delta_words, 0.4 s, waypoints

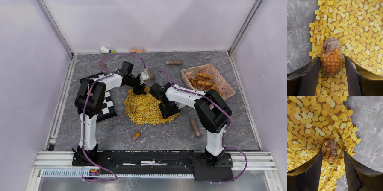R 89 927 398, 23 97 6, 30 -1 -95, 37. L -26 924 561, 80 60 6, 10 -3 -99, 40. Camera 959, -3 87 49, 100 4 0

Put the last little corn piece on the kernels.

R left 21 up 55 near 9 tipnear 4 ccw 3 tipleft 2 open 2 L left 2 up 77 away 7 ccw 3 tipleft 2 open 3
